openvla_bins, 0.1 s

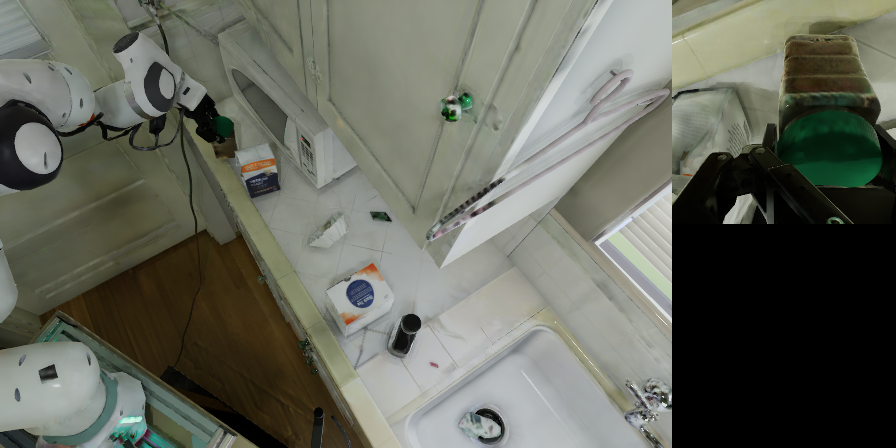R -323 -261 1206, 36 37 86, -16 -88 44, 64. Camera 1084, 0 -45 -89

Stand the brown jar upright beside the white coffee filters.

115 133 120 124 129 137 73
